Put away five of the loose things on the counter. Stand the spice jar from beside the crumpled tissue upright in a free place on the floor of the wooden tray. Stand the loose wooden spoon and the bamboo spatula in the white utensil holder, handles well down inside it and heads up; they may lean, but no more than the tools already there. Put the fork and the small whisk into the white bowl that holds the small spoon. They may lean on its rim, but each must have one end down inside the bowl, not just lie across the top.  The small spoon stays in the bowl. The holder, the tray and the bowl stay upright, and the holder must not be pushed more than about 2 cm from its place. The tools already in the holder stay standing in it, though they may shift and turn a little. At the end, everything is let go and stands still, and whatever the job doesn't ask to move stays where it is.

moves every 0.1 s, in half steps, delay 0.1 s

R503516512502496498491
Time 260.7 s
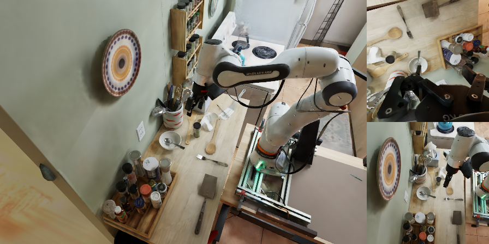C549 R513695434483597484439476424088e642628415

R505532524502492498491
R509562549504484496493
R512584573508476494500
R517610595510470493500
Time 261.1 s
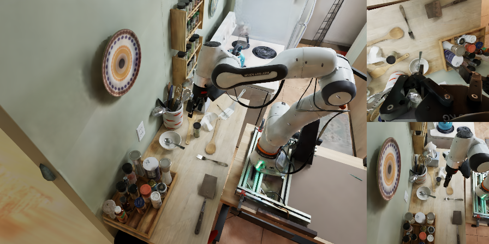C549 R515701438485598484442478421079e640627416

R518624605512466493500
R520632611512462493500
R522636611512460493500
R522636611512460493500
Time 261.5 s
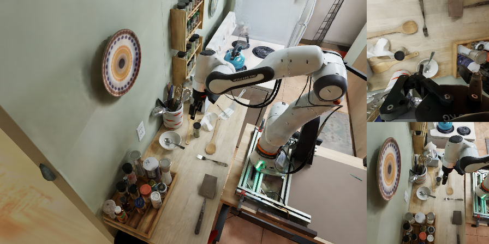C549 R518720453492599487456485412079e633625420

R522634611514460493500
R520634611514460493500
R520634611514460495500
R516624603514462495500
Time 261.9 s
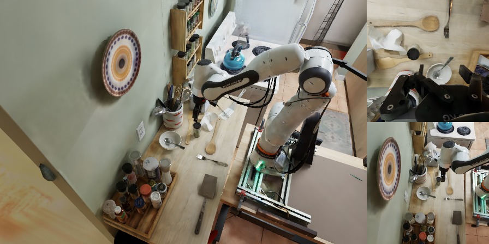C549 R522741468497600493472492404079e621624426

R514614597512464495500
R512588577510472497500
R506566562508476498500
R504536540506484500500
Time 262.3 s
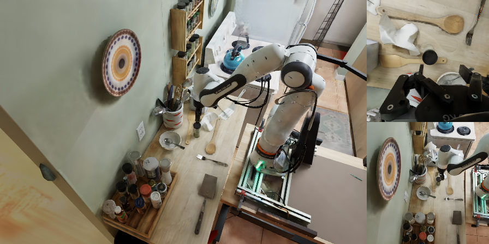C549 R524756480500600497485497401079e611624432

R501516526506490500500
R499502518504492500500
R497496514504494500500
R497494514504494502500
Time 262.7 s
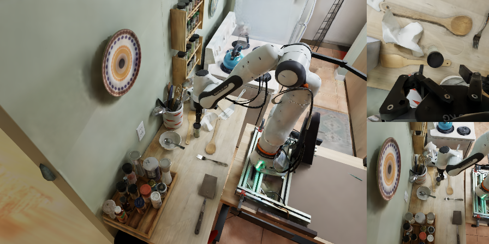C549 R525759481501600498488498401079e607624434

R497494514
R499494512
R500496508
R500496506
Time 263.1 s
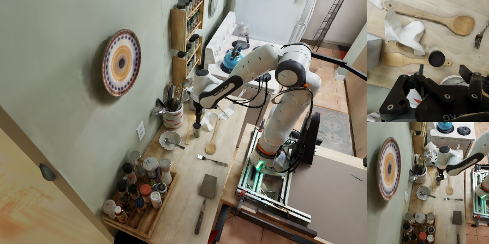C549 R524759483500600499490499400079e607624434

R500496502
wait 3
R498518498
R498536498
R498566498
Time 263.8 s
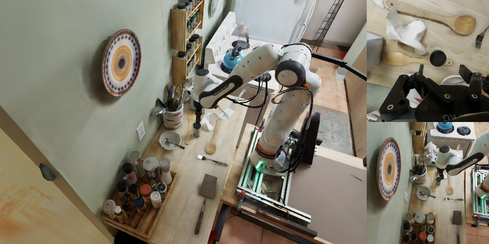C549 R524759483499600500491500400079e606625435

R498594496
R500606494
R498606492
R498590492
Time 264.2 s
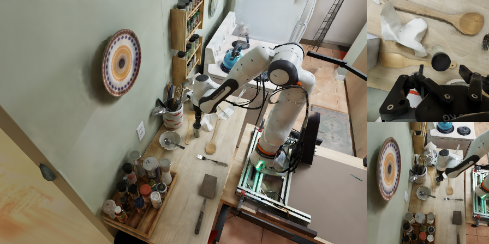C549 R524770484500600501491501400079e599626438

R497572490
R495548488
R493528488
R493516488
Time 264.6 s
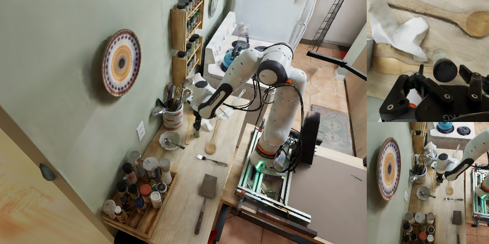C549 R525778484500600501492501400079e593628441

R491510487
R491510487
R491510487
R493510490
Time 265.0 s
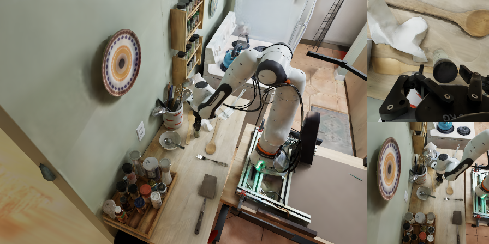C549 R524778484500600500491500400079e592629442

R494508492
R496506496
hold
hold
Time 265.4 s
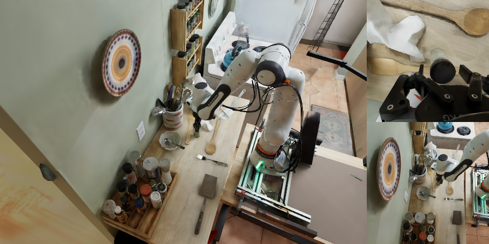C549 R524779483500600500491499400079e591629442

hold
hold
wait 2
R502498500500500500460
R502498500500500500460
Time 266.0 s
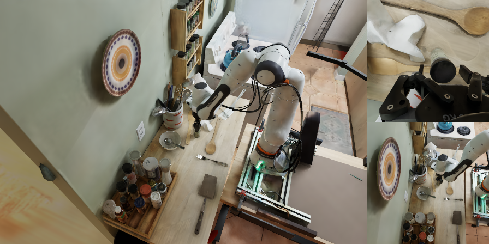C549 R524779483500600500491500400076e591629442

R502498500500500500460
R502498500500500500460
R502498500500500500460
R502498500500500498460
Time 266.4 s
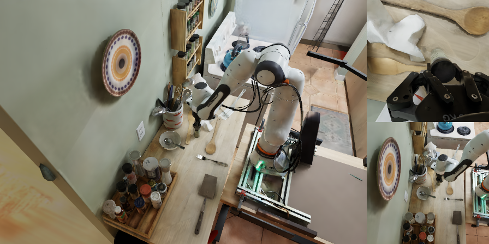C549 R523779483500600500491500400051e591629442

R502498500500500498460
R502498500500500498460
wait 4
R502486500
R502472500
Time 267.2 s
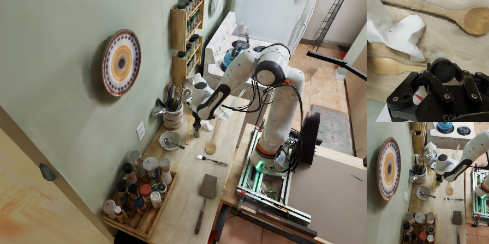C549 R524779483500600499491499400051e591629442

R501452490
R499436480500498500490
R499426444500492500490
R499424412500488500490
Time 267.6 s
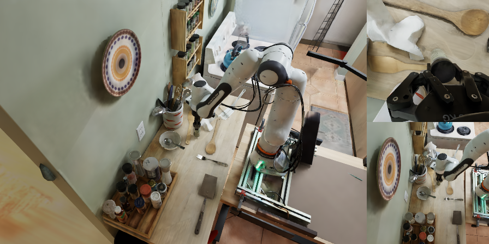C549 R523774481501600498493498400051e595628439

R497434372500482498490
R501444344500478498490
R498454332500472498490
R496460329502470500490
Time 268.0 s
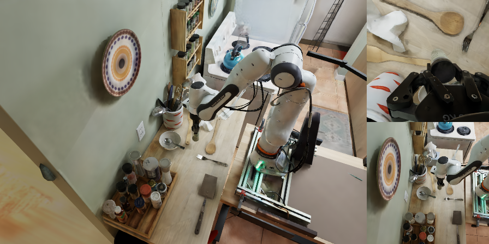C549 R519766460503600497506497400051e602625433

R487464333502470502490
R481468335500468504490
R473470336500468504490
R467472338498468504490
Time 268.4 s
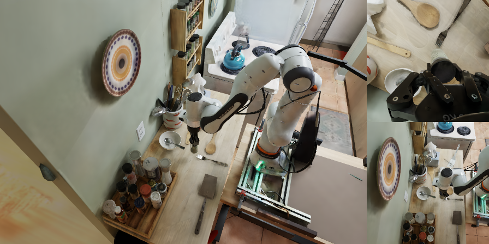C549 R515762434503600499527498404051e607624427

R459472337496470504490
R453472337496470504490
R447478337496470502490
R441484334494470500490
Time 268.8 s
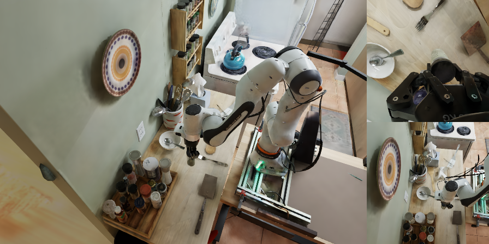C549 R510757410500600499545499411051e606624424

R435490334494470500490
R429494336496468500490
R425498337496468498490
R423502337498466498490
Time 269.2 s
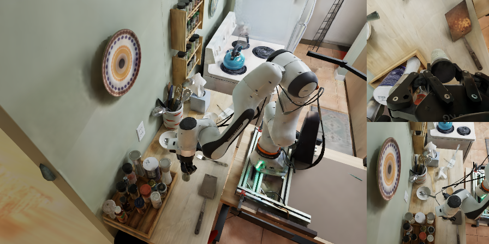C549 R502754385499600496562498421051e597627421

R417506339498466498490
R413510339498466498490
R401512346498466498490
R390514352498464498490
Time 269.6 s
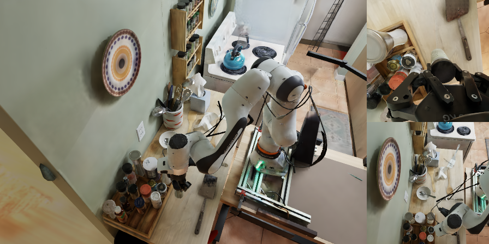C549 R492753361500600496576498435051e583632418

R371520374500464498490
R354524392502462498490
R348536417504462498490
R349546437506466498490
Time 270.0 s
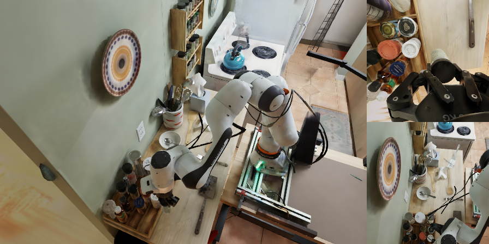C549 R475754346500600497587499451051e567644412

R374550457504472498490
R398548466504478498490
R431534476502486500490
R457520482502492502490
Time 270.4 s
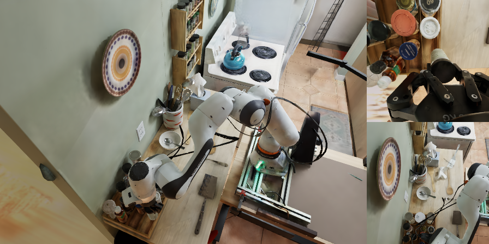C549 R461760342502600499592498461051e555656408

R475508485
R485500489
R488498491
R488500495
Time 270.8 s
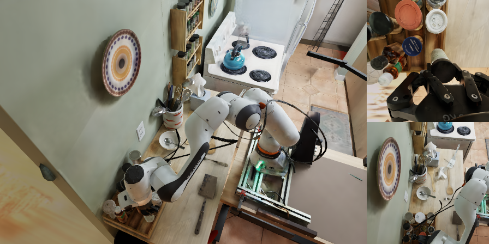C549 R459761340501600499592499462051e553660407

R490504495
R494506498
R496506498
hold
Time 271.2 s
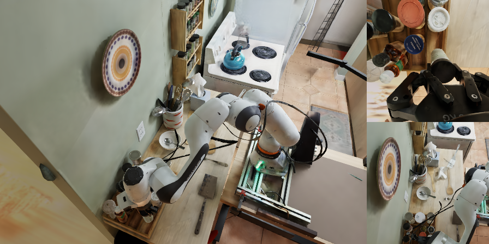C549 R458761340500600500593500463051e553661406

hold
hold
R502496500
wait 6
R496512502
R490526499
R490550499
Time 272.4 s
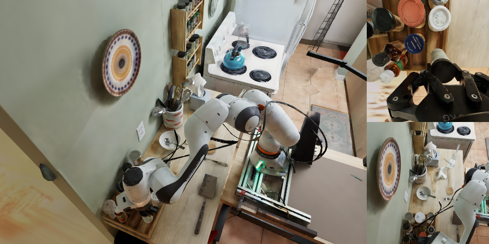C549 R457762340500600500593500463051e552662406

R490570497
R488576495
R486574491
R485556489
